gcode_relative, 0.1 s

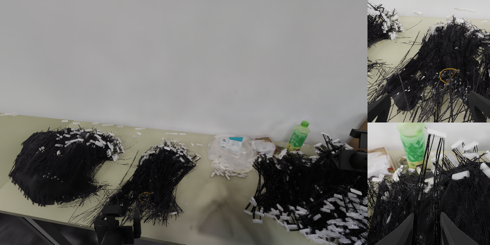R 616 -519 212, 76 -11 -64, -15 -99 0, 29. L 451 259 124, 95 2 -32, 2 -100 -2, 87. Base. Camera 153 59 729, 79 0 -61, 1 -100 0

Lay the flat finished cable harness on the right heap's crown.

T1 G91 G1 X3.4 Y-27.9 Z2.2 A-0.5 B0.7 C-1.1 S0.0
